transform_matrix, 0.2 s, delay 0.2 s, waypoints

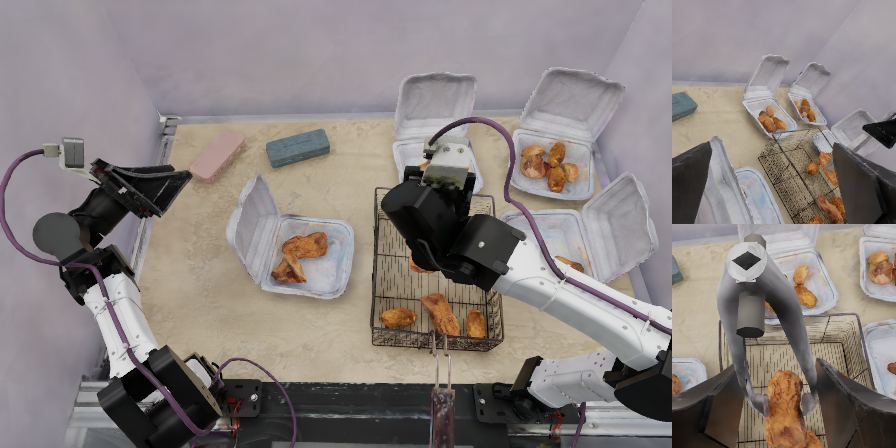R 286 -114 319, 93 -14 -34, -14 -99 1, 51. L 292 316 377, 80 -59 13, -54 -62 57, 87. Camera -157 3 986, 50 6 -87, 3 -100 -5
right matrix: 0.341 -0.144 0.929 0.286 -0.036 -0.990 -0.140 -0.114 0.939 0.014 -0.342 0.319; gripper: 0.051
left matrix: 0.256 -0.544 0.799 0.292 0.524 -0.617 -0.588 0.316 0.813 0.569 0.127 0.377; gripper: 0.087

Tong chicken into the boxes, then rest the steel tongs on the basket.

right matrix: 0.322 -0.136 0.937 0.287 -0.068 -0.990 -0.121 -0.118 0.944 -0.025 -0.328 0.338; gripper: 0.025
left matrix: 0.257 -0.541 0.801 0.292 0.526 -0.617 -0.586 0.317 0.811 0.571 0.126 0.376; gripper: 0.088
